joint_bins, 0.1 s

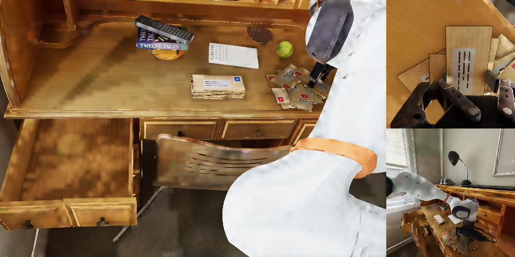R joints -41 64 -4 -59 8 116 -72, 555 -498 23, -4 12 -99, -41 90 13, 69. Camera -70 233 713, 58 -29 -76, -32 -94 11

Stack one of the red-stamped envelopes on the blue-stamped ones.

128 126 128 128 128 126 128 116
